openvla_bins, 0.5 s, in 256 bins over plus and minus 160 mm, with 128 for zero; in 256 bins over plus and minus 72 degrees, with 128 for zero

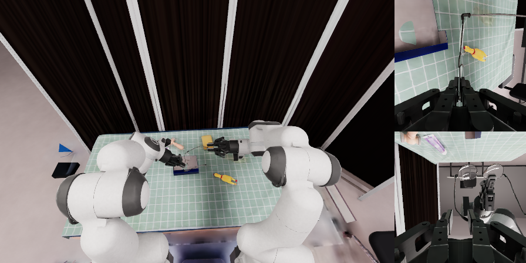R 74 88 1089, -99 2 12, -6 76 -64, 24. L -85 189 1083, 70 49 52, 71 -41 -57, 3. Camera 1125, -2 -65 -76

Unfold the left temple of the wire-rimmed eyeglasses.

139 129 127 128 128 128 72 128 128 127 125 127 126 0
